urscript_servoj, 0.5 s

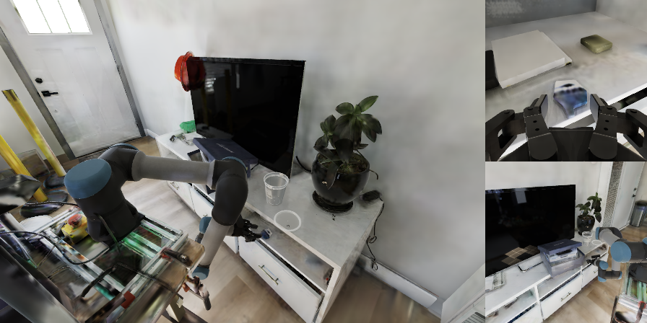R joints -239 12 102 -263 -77 -8, 345 423 354, 61 61 -50, 71 -70 0, 52. Camera 641 -186 1200, -43 73 -52, 88 48 -5
servoj([-4.1780, 0.2159, 1.7826, -4.5960, -1.3517, -0.1362])
rq_move(100)

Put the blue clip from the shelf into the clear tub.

servoj([-4.1780, 0.2320, 1.7727, -4.6111, -1.3416, -0.1318])
